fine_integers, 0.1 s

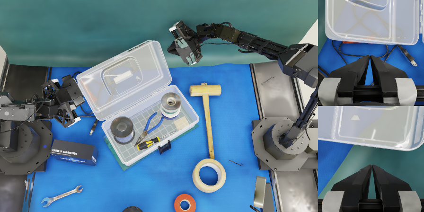R 326 -66 154, 14 68 -72, 58 53 62, 0. L 122 259 160, 53 -34 -78, -81 -49 -33, 0. Camera -282 2 1018, 40 -2 -91, -2 -100 2
32607,-6624,15428,-9454,-26559,-11359,0,12218,25889,15999,24992,-15781,10422,0

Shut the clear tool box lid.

31872,-4160,14607,-9105,-26641,-11752,0,13773,25287,15111,25072,-15740,10630,0
